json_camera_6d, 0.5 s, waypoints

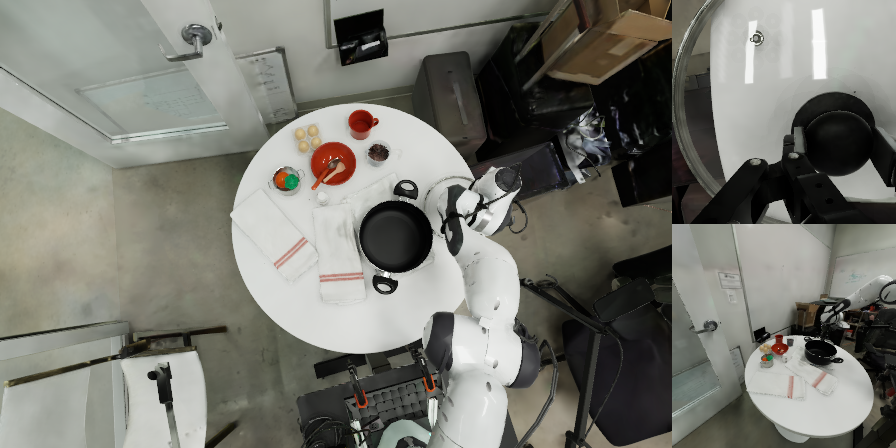R 435 -61 1260, 0 16 99, -99 11 -2, 47. Camera 1287, -1 -17 -99
{"arm": {"position": [0.435, -0.061, 1.260], "rotation": [0.113, 0.980, -0.163, -0.994, 0.112, -0.016], "gripper": 0.047}}

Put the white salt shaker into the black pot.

{"arm": {"position": [0.433, -0.056, 1.263], "rotation": [0.112, 0.978, -0.173, -0.994, 0.111, -0.019], "gripper": 0.070}}
